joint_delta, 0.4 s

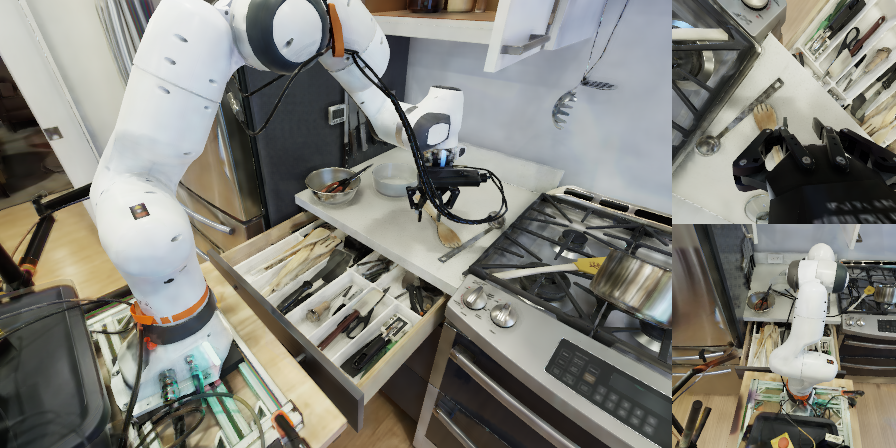R joints -4 33 -3 -102 -1 135 -52, 649 -89 99, -1 -5 -100, -72 69 -2, 44. Camera -37 -506 632, 52 62 -58, 76 -65 -2

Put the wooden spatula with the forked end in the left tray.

R522751526918479318434501
